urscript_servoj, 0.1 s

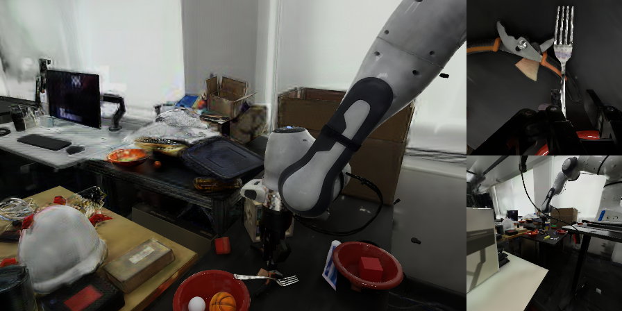R joints 6 57 4 -99 -4 159 -54, 628 125 88, 4 4 -100, -90 43 -1, 31. Camera 256 590 596, 69 -63 -36, -67 -74 1
servoj([0.1119, 0.9944, 0.0646, -1.7350, -0.0675, 2.7727, -0.9344])
rq_move(166)

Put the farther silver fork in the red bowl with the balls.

servoj([0.0779, 1.0762, 0.1012, -1.6645, -0.0481, 2.7917, -0.9565])
rq_move(165)
